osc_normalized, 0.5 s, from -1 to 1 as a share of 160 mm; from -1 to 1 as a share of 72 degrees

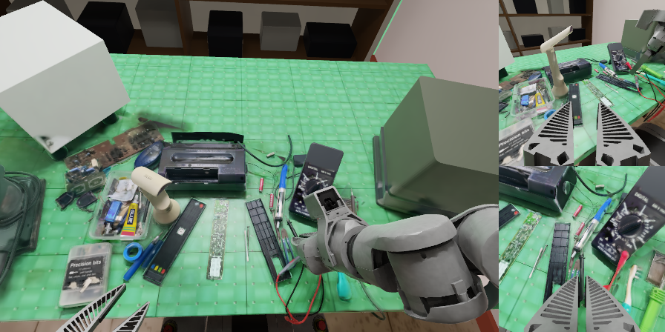R 573 -102 55, 32 12 -94, 35 -94 0, 10. L 451 220 119, 76 -46 -45, -52 -85 -1, 45. Camera 416 44 620, 53 -5 -85, -2 -100 5

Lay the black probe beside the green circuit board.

[-0.067, 0.262, 0.010, -0.001, 0.000, 0.028, 0.94, 0.000, 0.000, 0.000, 0.000, 0.000, 0.000, 0.24]
